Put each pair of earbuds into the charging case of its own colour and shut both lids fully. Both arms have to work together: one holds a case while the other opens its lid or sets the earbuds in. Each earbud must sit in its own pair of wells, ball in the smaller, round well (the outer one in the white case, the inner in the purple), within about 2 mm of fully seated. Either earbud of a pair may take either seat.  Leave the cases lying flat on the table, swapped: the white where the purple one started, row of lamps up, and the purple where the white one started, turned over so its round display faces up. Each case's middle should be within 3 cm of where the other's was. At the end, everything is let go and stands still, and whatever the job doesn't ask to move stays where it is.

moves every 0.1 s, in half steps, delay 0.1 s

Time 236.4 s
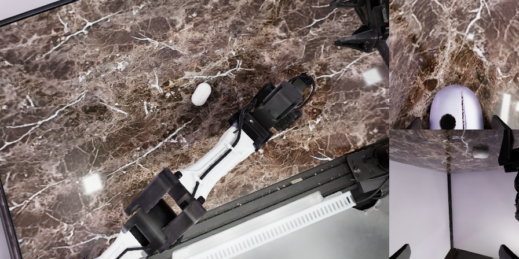C579 R577640340406533493507499400090 L559687302555565552568500427070

L456332461507500494500
L453334457504500495500
L463386468
L473440476
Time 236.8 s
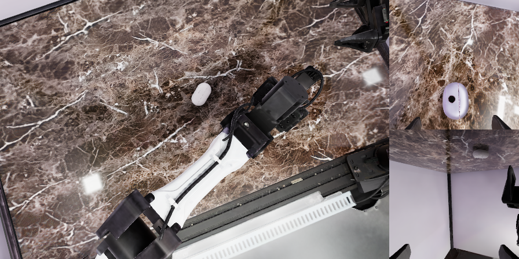C579 R577640340406533493507499400090 L555664298558561554568500427070

L481488484
L484510487496500505500
L485508490
L489502491
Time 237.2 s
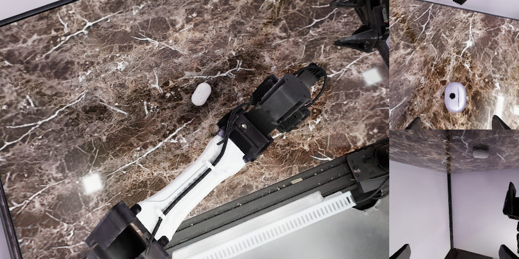C579 R577640340406533493507499400090 L553660297557562554568500427070

L491492494
L496478499
L497472501
L499474502
